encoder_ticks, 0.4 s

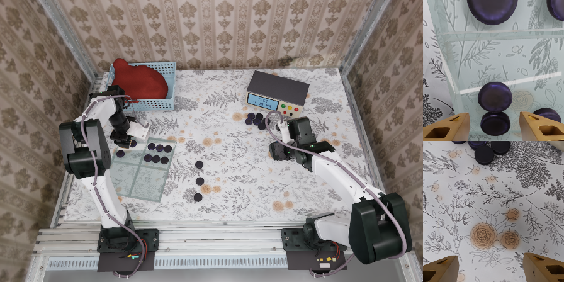R joints 14 70 40 -25 -1 -1, 298 -226 90, 54 14 -83, 26 -96 0, 50. L joints 5 116 85 -60 0 107, 371 347 38, -2 0 -100, -98 18 2, 40. Camera -156 -6 944, 49 3 -87, 0 -100 -4
2212,2846,2501,1760,2038,2040,50,2105,3365,3020,1362,2044,3265,40

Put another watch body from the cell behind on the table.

2212,2846,2501,1760,2038,2040,50,2103,3370,2997,1391,2049,3265,40
